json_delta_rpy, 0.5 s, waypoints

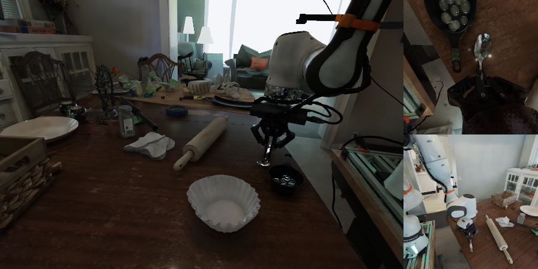R 365 -82 14, 0 1 -100, 98 -21 0, 10. Camera 452 530 334, 19 -89 -42, -97 -23 5

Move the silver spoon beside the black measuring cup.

{"arm": {"position": {"x": 0.5, "y": -0.4, "z": 1.1}, "rotation": {"roll": 0.0, "pitch": 0.1, "yaw": 0.2}, "grip": 0.36}}
